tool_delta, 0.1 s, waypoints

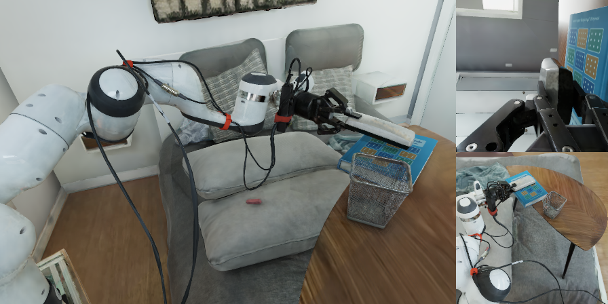R 303 319 646, 68 8 -73, -8 100 3, 30. Camera 391, -3 51 86, 100 7 0

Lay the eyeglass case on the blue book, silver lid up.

R486534499504501503470
